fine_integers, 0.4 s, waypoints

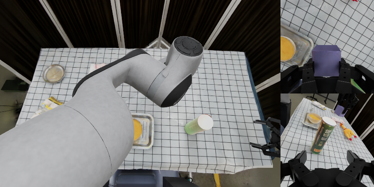R 313 -470 207, 26 88 -40, 92 -9 39, 85. L 439 -118 224, -4 -4 -100, 49 -87 2, 41. Camera 214 -1 836, 36 1 -93, 5 -100 1
31306,-46963,20661,-15025,-17552,-13764,8479,43877,-11770,22443,30114,7849,-691,4084

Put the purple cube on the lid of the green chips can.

30121,-45988,21509,-14824,-17637,-13644,8466,36785,-22590,25955,30323,8188,-37,81
